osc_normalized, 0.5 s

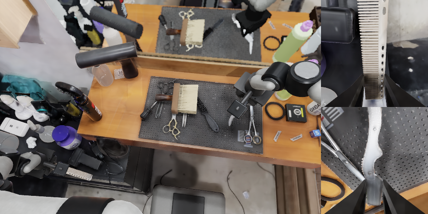R 454 -119 60, 2 -2 -100, 56 83 0, 20. L 182 582 -121, -1 4 -100, -99 16 1, 27. Camera 125 80 726, 38 11 -92, 13 -99 -7

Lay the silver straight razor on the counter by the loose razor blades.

[-0.193, -0.289, 0.021, 0.001, -0.007, -0.396, 1.00, 0.000, -0.049, -0.192, 0.008, 0.004, -0.003, 1.00]
